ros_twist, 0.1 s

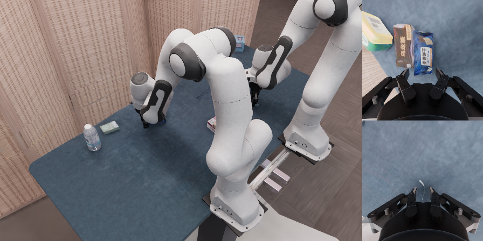R 290 -244 28, -1 0 -100, 69 -73 -1, 33. L 546 273 34, 21 -11 -97, -88 42 -23, 74. Camera -314 776 1078, 52 -45 -73, -65 -76 1

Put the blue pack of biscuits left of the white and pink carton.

right_twist: {linear: {x: 0.001, y: -0.004, z: -0.005}, angular: {x: 0.00, y: 0.00, z: 0.00}}
right_gripper: {position: 0.034}
left_twist: {linear: {x: -0.020, y: -0.047, z: 0.000}, angular: {x: 0.00, y: -0.02, z: 0.01}}
left_gripper: {position: 0.075}
